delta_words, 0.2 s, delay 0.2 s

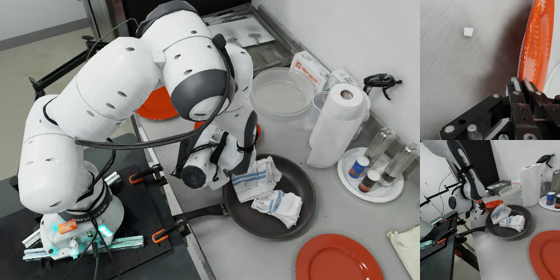R 28 997 679, 21 67 71, 18 -75 64, 3. Camera 1064, 0 81 59, 100 0 0

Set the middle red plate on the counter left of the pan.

R left 8 down 34 near 9 tipnear 2 ccw 1 tipleft 1 close 1
